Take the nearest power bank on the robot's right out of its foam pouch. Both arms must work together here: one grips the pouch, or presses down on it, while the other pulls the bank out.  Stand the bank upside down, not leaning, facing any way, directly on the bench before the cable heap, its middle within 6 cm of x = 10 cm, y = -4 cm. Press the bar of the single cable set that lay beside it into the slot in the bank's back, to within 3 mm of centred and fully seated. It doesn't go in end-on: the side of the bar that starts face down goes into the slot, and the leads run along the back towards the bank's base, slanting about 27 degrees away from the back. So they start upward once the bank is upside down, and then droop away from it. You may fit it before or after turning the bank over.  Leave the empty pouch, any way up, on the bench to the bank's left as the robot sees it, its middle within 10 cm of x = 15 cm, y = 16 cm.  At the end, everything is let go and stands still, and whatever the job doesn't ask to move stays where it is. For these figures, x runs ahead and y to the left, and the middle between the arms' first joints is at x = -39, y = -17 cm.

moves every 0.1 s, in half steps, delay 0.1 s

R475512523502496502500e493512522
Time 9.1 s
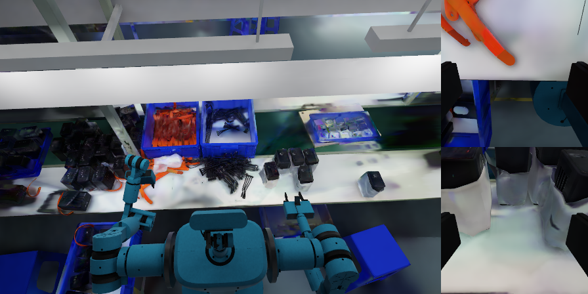C554 R602827402497537593600497504072e610810258 L391825411501600501600499506073e387799355

R418538572508486504500e479534567
R377550608512478507500e467548603
R396536589510480504500e472536589
R454512538504492502500e488514539
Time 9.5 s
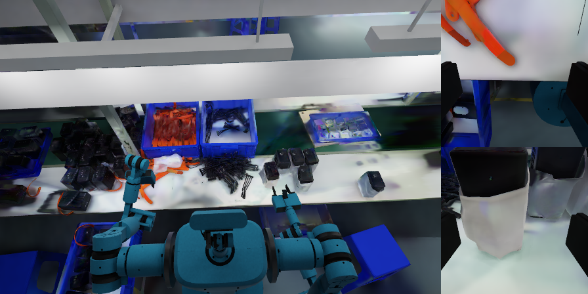C554 R583834418485532594599499516072e606815270 L391825411501600501600499506072e387799355

R494502506
hold
R502502496
R500502496
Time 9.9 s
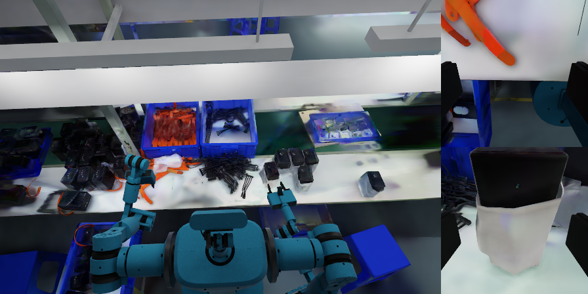C554 R580835421483531594598499518072e605817275 L391825411501600501600499506072e387799355

R502502496
hold
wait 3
R500504504502500500487
R500508510504500502487
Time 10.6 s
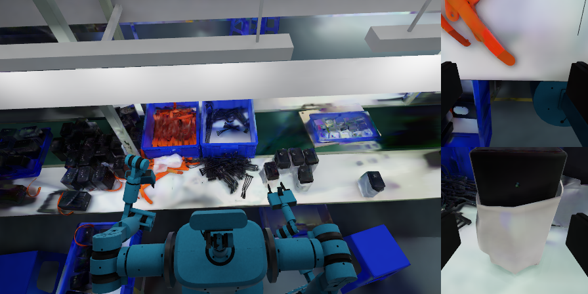C554 R580835421483530594598499518069e605817275 L391825411501600501600499506072e387799355

R500510510504500502495
R500508510e502502506
R500510508504500500500e504502506
R500506506
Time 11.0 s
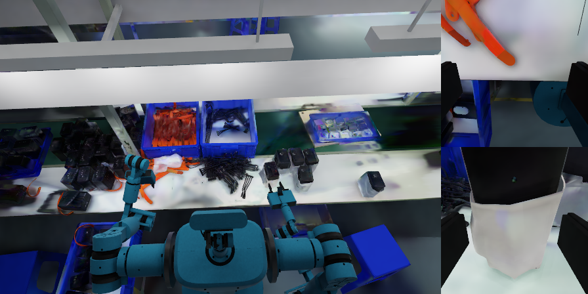C554 R580837422483528595598500518061e603817275 L391825411501600501600499506072e387799355

R500506504502500500483
R500504506502502500483
R500506506502502500492
R500504506e498502504
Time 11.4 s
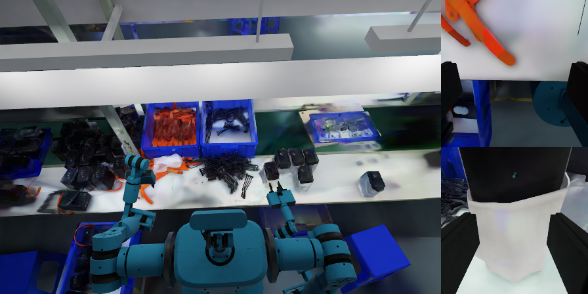C554 R580838423483526595598500517045e602818276 L391825411501600501600499506072e387799355

R500506506e502502504
R500504504502500500500
R500502504
R500504504
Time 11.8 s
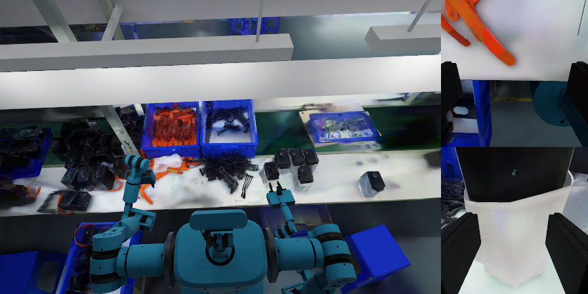C554 R579839425483525595599500517044e600818276 L391825411501600501600499506072e387799355

R500504504502500500500
R500504504
R500504504
R500502504502500500500
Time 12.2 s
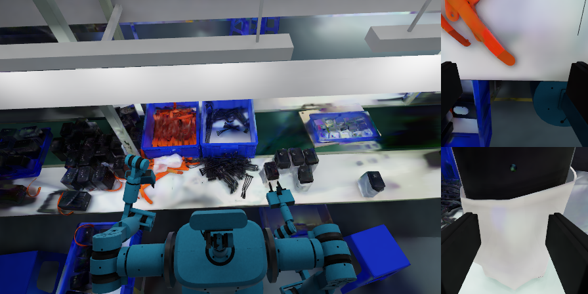C554 R579840425483524596599501517044e598818277 L391825411501600501600499506072e387799355

R500502504
R500504504
R500502504502500500500
R500502504
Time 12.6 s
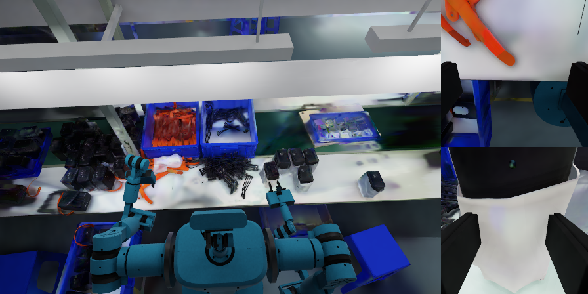C554 R579840426483523596599500517044e597818278 L391825411501600501600499506072e387799355

R500504502
hold
hold
hold
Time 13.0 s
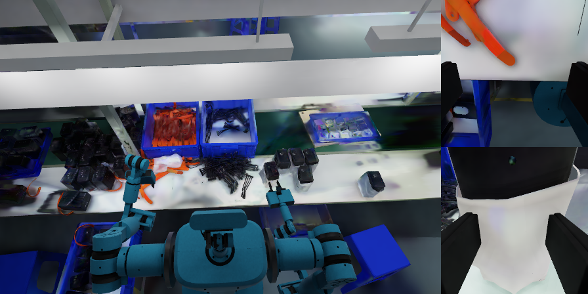C554 R579841426483522596599501517044e596818278 L391825411501600501600499506072e387799355

hold
R500500500502500500460
R500500500502500500460
R500500500500500500468
R500500500500500500484
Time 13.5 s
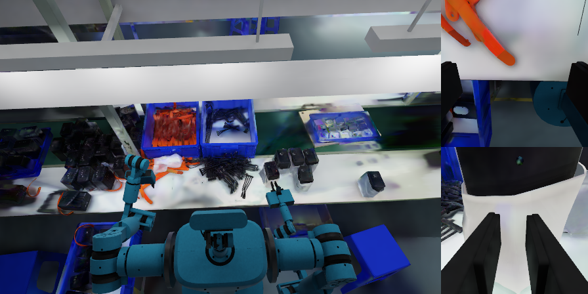C554 R580841427483521596599500517009e595818278 L391825411501600501600499506072e387799355

hold
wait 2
R500486500
R500476500
R500472500
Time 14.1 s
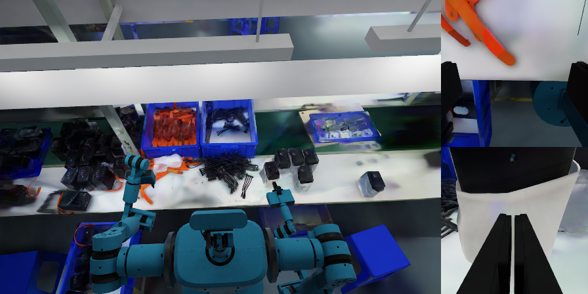C554 R580841426484523596599500516002e596818278 L391825411501600501600499506072e387799355

R500468500
R500478500
R500480500
R498474502
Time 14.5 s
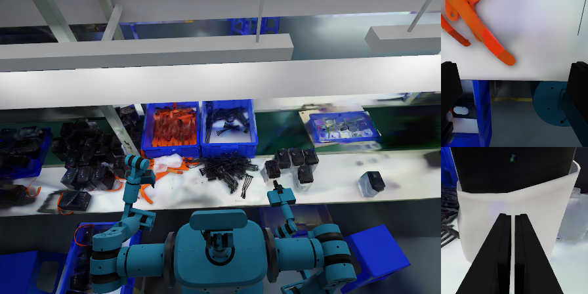C554 R580836426484523596599500516002e600818278 L391825411501600501600499506072e387799355

R500468502
R500476500
R500488500
R498496500
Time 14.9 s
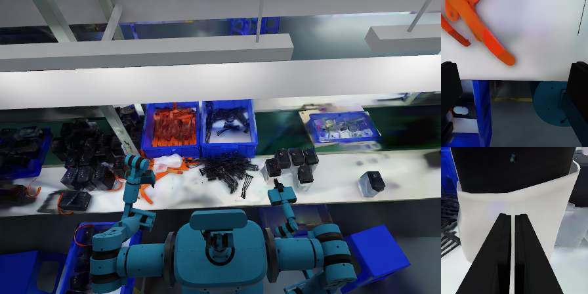C554 R581831426484523596599500516002e604818278 L391825411501600501600499506072e387799355

R500496502
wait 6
R488498495500496500498 L500500502500498500500
R476496493500492500498 L502498504500494500500
R472496491500492498498 L502498504500494500500
R474496491500492498498 L502498504500494500500
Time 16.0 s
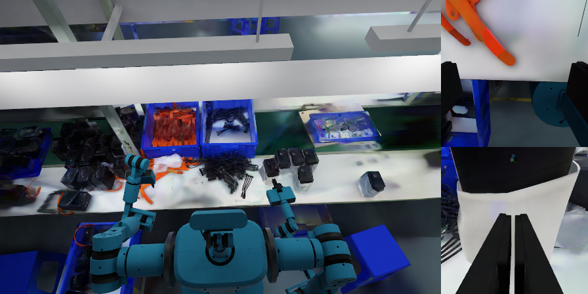C554 R577830426481522596598500520002e606818278 L391825411500600501600499508072e387798355

R472496491500492500498 L502498504500492500500
R472494491500492500498 L502498504500492500500
R472496491500492500498 L502498504500494500500
R480496493500494500498 L502498504
